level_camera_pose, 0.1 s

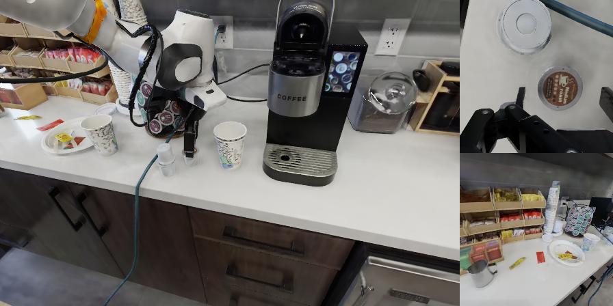R -124 415 563, -16 99 5, -2 -5 100, 79. Camera 473, -2 62 79, 100 3 0
R469604391484599505498495600079

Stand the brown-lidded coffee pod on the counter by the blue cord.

R469592391484599505497495600088
